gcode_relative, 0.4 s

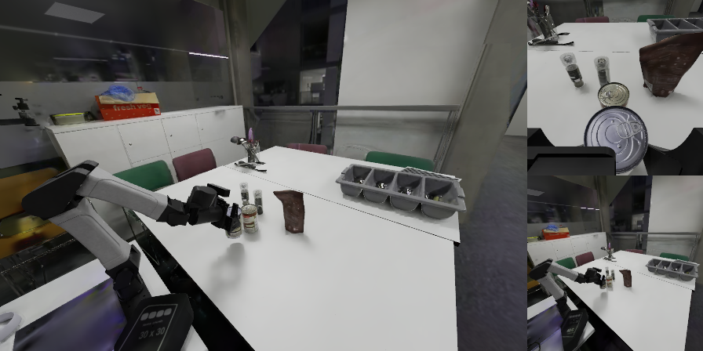R 356 -67 121, 88 13 -45, 13 -99 -3, 70. Camera 27 -586 586, 65 64 -41, 68 -73 -6

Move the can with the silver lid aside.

G91 G1 X-5.0 Y45.2 Z3.7 A0.0 B0.0 C-1.1 S29.1
